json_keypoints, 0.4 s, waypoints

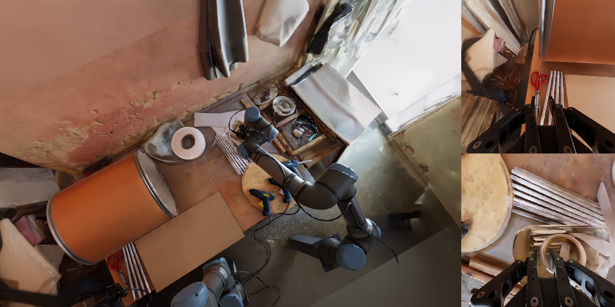R 786 -100 87, -1 0 -100, 79 61 -1, 30. L 250 813 150, 59 17 -79, 28 -96 0, 32. Camera 345 183 1400, 27 -10 -96, -34 -94 0
{"right": {"points": [787.4, -99.5, 207.3, 766.6, -114.8, 87.5, 806.0, -84.2, 87.1]}, "left": {"points": [179.0, 792.4, 244.4, 257.4, 787.8, 149.9, 242.8, 838.1, 149.9]}}

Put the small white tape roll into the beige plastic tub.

{"right": {"points": [787.4, -99.8, 234.8, 767.1, -114.9, 114.9, 806.0, -84.7, 114.6]}, "left": {"points": [178.9, 792.4, 244.6, 257.3, 787.6, 150.0, 242.6, 838.3, 150.1]}}
